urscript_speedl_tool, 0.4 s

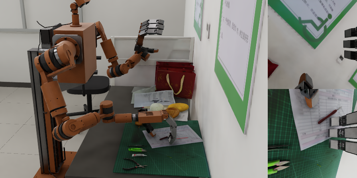R 135 850 1564, -3 100 -1, -64 -1 77, 66, tips -136 -47 135, -168 -121 128, -145 -151 129, -120 -176 116. L 168 457 2171, 92 38 -8, 37 -92 -6, 121, tips -131 38 143, -217 178 106, -191 209 105, -162 233 93. Camera 866, 0 34 94, 100 0 0

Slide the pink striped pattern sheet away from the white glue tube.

speedl(in_tool([0.031, -0.031, -0.002, 0.01, 0.01, -0.43]), a=5) # right
rq_move(111) # right
set_thumb([0.000, 0.000, 0.000]) # right
set_index([0.000, 0.000, 0.000]) # right
set_middle([0.000, 0.000, 0.000]) # right
set_ring([0.000, 0.000, 0.000]) # right
speedl(in_tool([0.000, 0.000, 0.000, 0.00, 0.00, 0.00]), a=5) # left
rq_move(0) # left
set_thumb([0.000, 0.000, 0.000]) # left
set_index([0.000, 0.000, 0.000]) # left
set_middle([0.000, 0.000, 0.000]) # left
set_ring([0.000, 0.000, 0.000]) # left
